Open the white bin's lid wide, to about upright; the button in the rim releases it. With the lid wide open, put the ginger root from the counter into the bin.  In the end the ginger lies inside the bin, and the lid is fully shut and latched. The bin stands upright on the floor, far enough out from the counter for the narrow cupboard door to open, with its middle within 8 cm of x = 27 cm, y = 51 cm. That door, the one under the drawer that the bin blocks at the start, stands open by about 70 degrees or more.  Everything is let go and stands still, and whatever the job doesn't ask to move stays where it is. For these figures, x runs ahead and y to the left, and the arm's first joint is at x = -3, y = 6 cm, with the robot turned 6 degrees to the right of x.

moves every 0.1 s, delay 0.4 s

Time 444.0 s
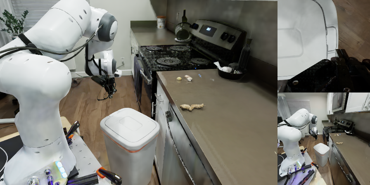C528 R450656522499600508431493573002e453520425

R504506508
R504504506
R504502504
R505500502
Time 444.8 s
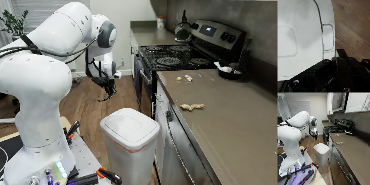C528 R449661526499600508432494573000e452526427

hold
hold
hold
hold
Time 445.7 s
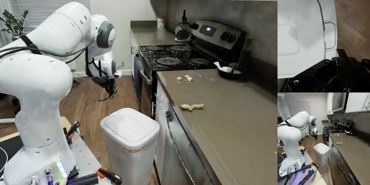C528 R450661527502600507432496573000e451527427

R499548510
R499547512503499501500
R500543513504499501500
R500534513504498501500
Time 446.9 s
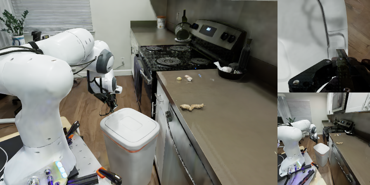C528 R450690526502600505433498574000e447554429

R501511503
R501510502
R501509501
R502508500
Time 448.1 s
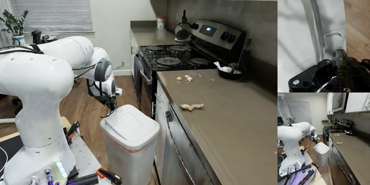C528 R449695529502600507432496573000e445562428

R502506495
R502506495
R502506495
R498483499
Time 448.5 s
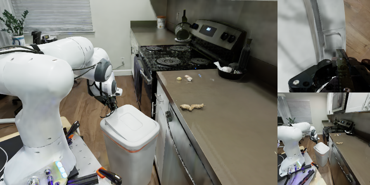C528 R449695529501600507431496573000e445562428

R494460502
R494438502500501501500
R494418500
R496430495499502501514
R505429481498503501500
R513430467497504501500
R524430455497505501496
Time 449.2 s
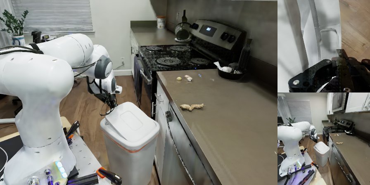C528 R449689531501600508431495572000e445557429

R519443459498505501494
R522442455499505501500
R522441452500505501506
R525437448501505501505
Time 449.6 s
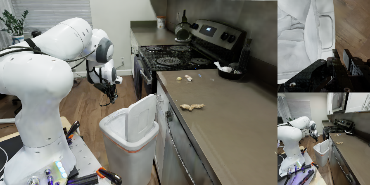C528 R451672531502600508432496573013e448540429

R529431445501505501508
R518444456501503501500
R517443455501503502500
R516444454502502502505
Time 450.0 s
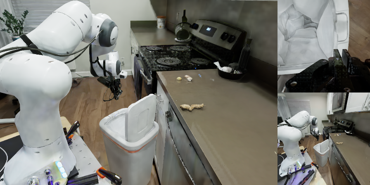C528 R461659523502600505435498576011e454523425

R521440450502503502505
R528436447502503501510
R530434445502504501506
R531435443502504501511
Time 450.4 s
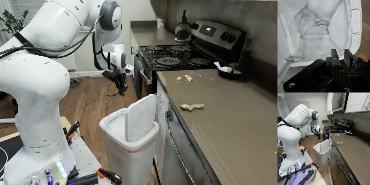C528 R472645512502600504439498579018e459507418

R530437441501504501506
R528441440500504500510
R527445441499505500505
R521452447499504500509
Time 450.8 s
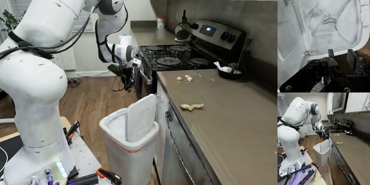C528 R484631501501600504443497582029e462494407

R517457453499504500500
R515463457500503500507
R515466459500503500500
R516469459500503500508
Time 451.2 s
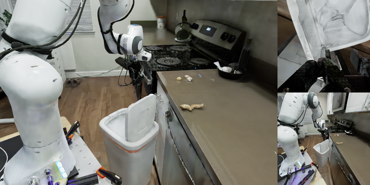C528 R497617488501600505449496586040e462483396

R517470459499504500500
R518472459499504499507
R519474459499504499500
R521476458499504499506
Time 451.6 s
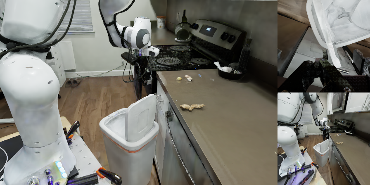C528 R506608478500600504453496588048e461477388

R522478457499505499500
R523480457499505499506
R523482458499505499500
R522484458499505499506
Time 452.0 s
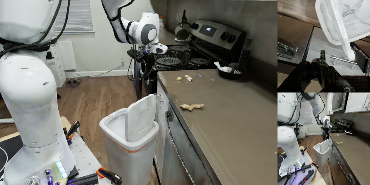C528 R515602469500600504458497591056e460474382

R522485459499505499500
R522488459499505500505
R522489459499506500500
R523491460499506500505
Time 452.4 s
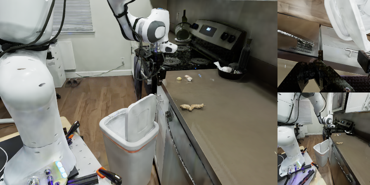C528 R525599458500600503464497593062e460472378

R524492461500506499500
R524493463500506499500
R525493464500506499500
R526494465500506500500
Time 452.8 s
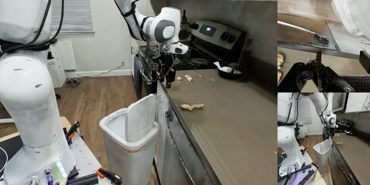C528 R534598447500600502471498596068e461471375

R527495466499506500500
R526496469499505500507
R523497474499504500507
R519498480500503500505
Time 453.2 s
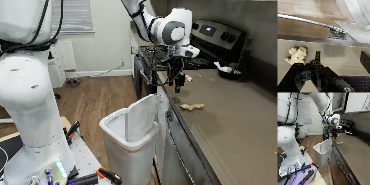C528 R543598436500600501478499597070e463471373

R512498488
R509498490500502500500
R507498491
R507497491
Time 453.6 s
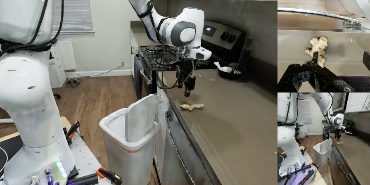C528 R552597427500600500484500599078e465472371

R507497492500501500500
R506496492
R506496493500501501500
R505497493
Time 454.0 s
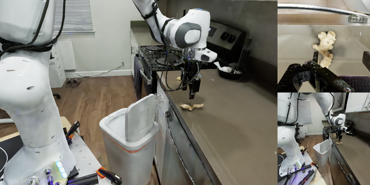C528 R556598423500600500487500599077e467473370

R505497493500501500500
R503497495
R501496497
R499496499
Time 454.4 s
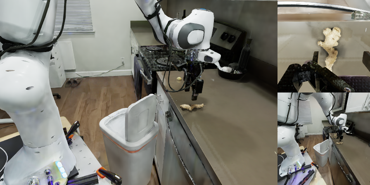C528 R558598421500600500488500599077e468473370

R499496500
R498496500
R498496500
R498496500
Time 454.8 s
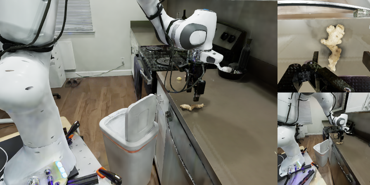C528 R559598419500600500489500599077e468474370

R498496500
R498496500
R498497499
R498497499
R498498498
R498499498
R498500498
R498500498
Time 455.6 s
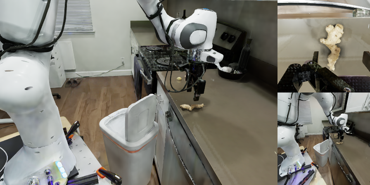C528 R560598420500600500489500599077e468474370

R498501498
R498501498
R499500499
R499500499
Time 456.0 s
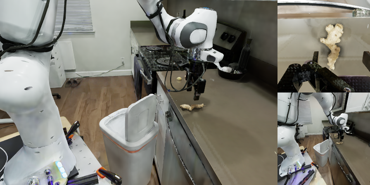C528 R560597420500600500489500599077e468473369

hold
hold
hold
hold
hold
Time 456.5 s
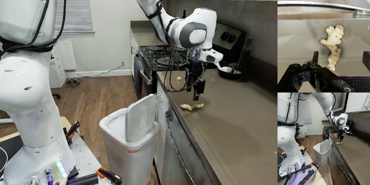C528 R559597419500600500489500599077e468473369

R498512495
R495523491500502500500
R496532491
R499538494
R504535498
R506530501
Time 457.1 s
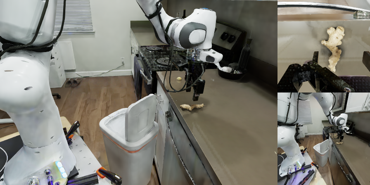C528 R558598419499600500489500599077e468473369

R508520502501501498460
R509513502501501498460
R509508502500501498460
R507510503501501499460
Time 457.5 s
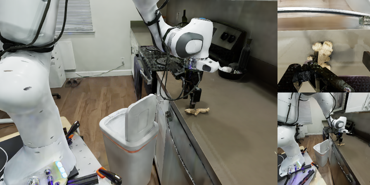C528 R555606416498600500489500599077e469474370

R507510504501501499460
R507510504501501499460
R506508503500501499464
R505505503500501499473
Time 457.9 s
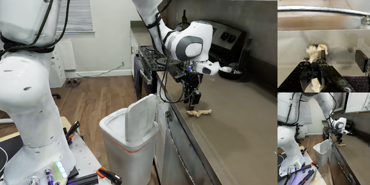C528 R556608416499600500489500599050e471475370

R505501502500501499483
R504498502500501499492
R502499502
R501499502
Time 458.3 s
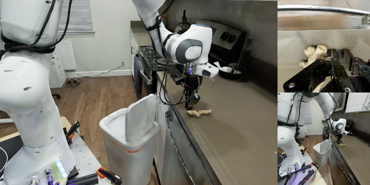C528 R556610416499600500489500599012e472476370

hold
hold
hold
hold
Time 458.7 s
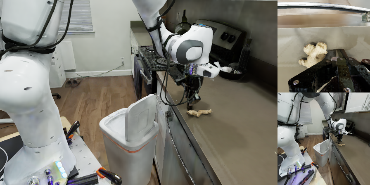C528 R557611417500600500490500599000e472476371

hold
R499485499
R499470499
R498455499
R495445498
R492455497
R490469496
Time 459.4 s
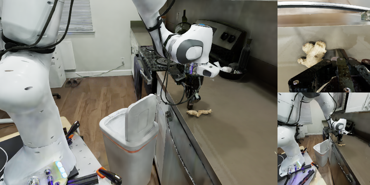C528 R558610417501600500490500600000e472476371

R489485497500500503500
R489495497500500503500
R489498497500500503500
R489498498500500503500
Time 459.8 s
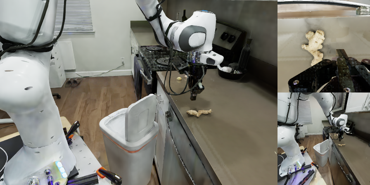C528 R560597417503600500491500600000e468473369

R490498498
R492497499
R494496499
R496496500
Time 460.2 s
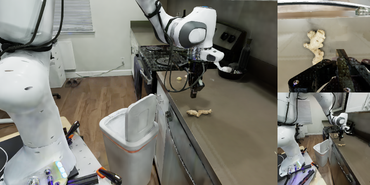C528 R560596417502600500491500600000e466472369

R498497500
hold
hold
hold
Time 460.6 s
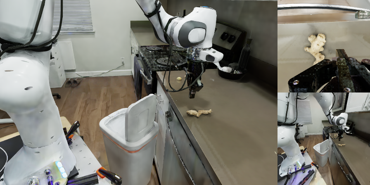C528 R558596417500600500492500600000e466472368

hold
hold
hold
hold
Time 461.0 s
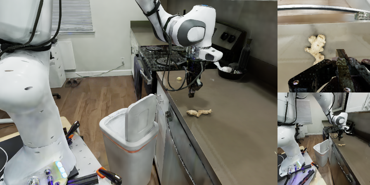C528 R557595417500600500491500600000e465471368

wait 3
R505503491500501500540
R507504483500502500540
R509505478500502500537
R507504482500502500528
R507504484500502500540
